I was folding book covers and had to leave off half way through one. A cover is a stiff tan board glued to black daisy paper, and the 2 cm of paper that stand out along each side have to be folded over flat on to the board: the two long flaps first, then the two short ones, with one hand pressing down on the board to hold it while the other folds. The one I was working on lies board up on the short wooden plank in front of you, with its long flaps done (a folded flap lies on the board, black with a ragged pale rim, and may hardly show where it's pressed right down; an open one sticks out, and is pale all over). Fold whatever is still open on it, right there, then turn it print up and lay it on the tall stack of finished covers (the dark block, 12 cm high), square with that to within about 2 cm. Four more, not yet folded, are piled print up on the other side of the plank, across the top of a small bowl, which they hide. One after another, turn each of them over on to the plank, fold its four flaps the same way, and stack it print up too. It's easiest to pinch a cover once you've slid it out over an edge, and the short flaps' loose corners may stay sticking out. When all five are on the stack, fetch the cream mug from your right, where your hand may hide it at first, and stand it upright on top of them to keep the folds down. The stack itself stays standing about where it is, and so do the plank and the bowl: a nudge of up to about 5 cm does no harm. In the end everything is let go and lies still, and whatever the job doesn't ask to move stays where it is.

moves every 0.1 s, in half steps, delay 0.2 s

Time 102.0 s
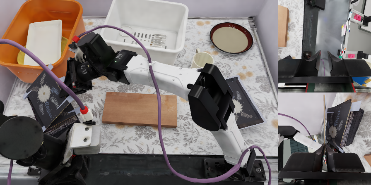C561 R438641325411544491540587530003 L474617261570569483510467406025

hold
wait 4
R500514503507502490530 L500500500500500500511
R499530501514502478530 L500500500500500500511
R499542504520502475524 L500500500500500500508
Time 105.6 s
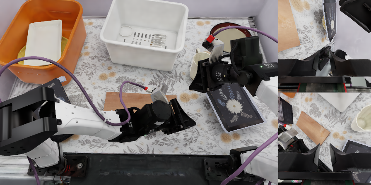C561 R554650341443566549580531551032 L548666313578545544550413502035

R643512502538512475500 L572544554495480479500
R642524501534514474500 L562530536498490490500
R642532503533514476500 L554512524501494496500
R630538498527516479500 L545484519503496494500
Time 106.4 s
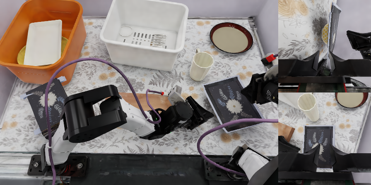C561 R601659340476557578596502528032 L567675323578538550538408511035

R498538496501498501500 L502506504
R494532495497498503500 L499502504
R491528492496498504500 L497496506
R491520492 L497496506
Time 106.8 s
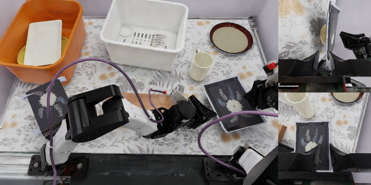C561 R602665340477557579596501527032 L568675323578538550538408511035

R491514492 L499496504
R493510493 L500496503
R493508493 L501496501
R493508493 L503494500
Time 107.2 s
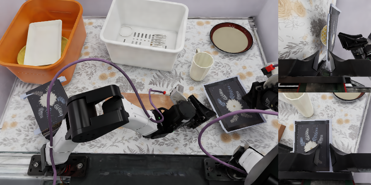C561 R602667340476557578596502527032 L567676324577539551538408512035

R493508493 L501496499
R493506493
R494504495
R494504495
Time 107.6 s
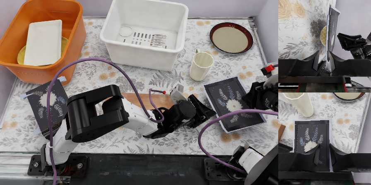C561 R602667339476557578596502528032 L568675324576539552538408512035

R494504495
R497504495
R498502496
hold
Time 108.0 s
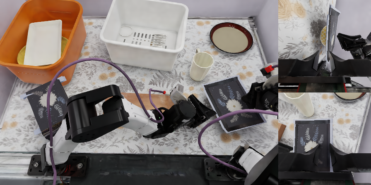C561 R601668339475557578596503528032 L568675324576539552538408512035

hold
hold
hold
hold
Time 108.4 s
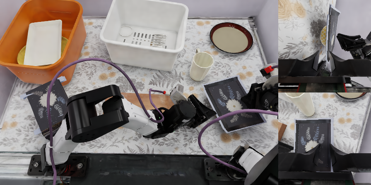C561 R601668339475558578596504528032 L568675324576539552538408512035

hold
R504502504503500497534
R506506505503500497534
R504512504501500499525
R501518501
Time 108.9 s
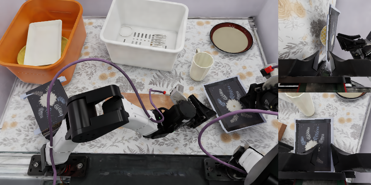C561 R601668338475558577596504528064 L568675324576539552538408512035

R503512503
R504506504
R507498507
R507498507
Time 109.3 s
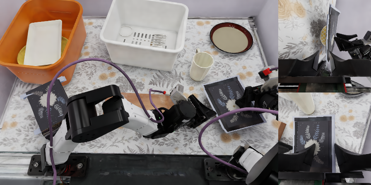C561 R600671338474559577596505528066 L568675324576539552538408512035

R505498507
R505498507
R503498505
R503498505
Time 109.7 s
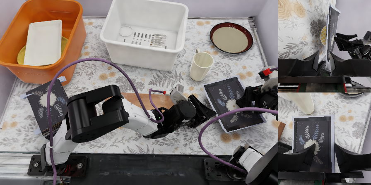C561 R601671338475558577596504528066 L568675324576539552538408512035

hold
hold
hold
hold
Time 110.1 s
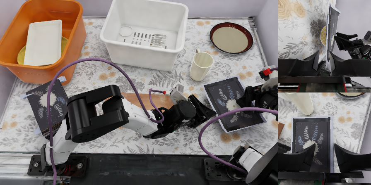C561 R601670339475557578596503528066 L568675324576539552538408512035

hold
R499502499496502502495
R499504499494504500495
R490504496495500503490
R484504494496496504490
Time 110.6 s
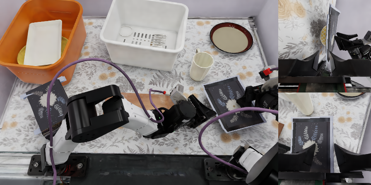C561 R601670339475557578596503528062 L568675324576539552538408512035

R478504491496490504490
R474504487497486506490
R467504486497482506490
R462504485499480507490
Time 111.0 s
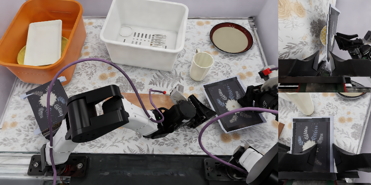C561 R600671339474557578595503530049 L568675324576539552538408512035

R462504485499482507490
R461504484498482509490
R464504484496484507490
R465504485495486509492
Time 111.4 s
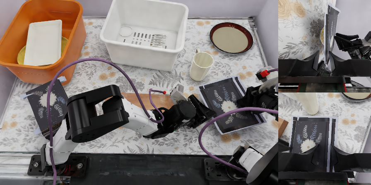C561 R597670338468556576593503537034 L568675324576539552538408512035

R471504487496488507500
R475504489497490506500
R485502489497494506500
R492500491499498504500
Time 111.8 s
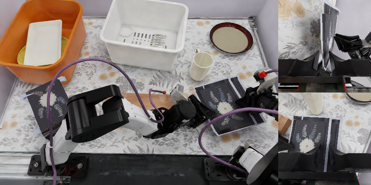C561 R595670337463555575591504541027 L568675324576539552538408512035

R491492486496500507500
R488486484493500507500
R494466489496500504500
R501446499500500500500
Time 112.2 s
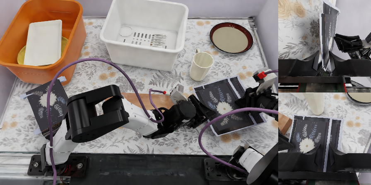C561 R594670337462555575590505542027 L568675324577539552538408512035

R506448505
R507458507
R503478500
R500484497
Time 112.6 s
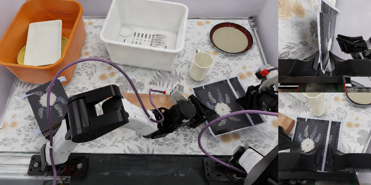C561 R594666337462555575590505542027 L568675324577538552538408512035

R503482500
R504482501
R504482501
R503488503
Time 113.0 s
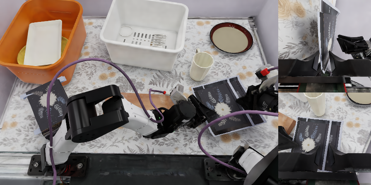C561 R594665336462555574590506542027 L568675324577539552538408512035

R500494500
hold
hold
hold
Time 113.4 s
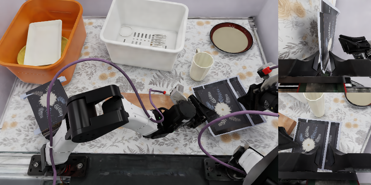C561 R594664336462555574590506542027 L568675324577539552538408512035

hold
R516504482471516496513 L500488500501500499494
R530508463440534492513 L501474501501502499494
R549490460422544482510 L501472501501500499487
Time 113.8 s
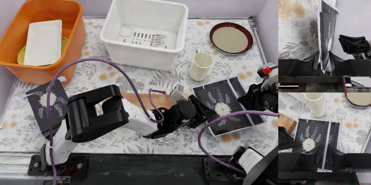C561 R594664336462555574591506542030 L568675324577539552538408512034

R556482459415548475500 L501476501500500500487
R556474464419546473500 L499488501500500503487
R556468467425544470500 L499498501499500504488
R546468487445534475500 L497498500499500507490
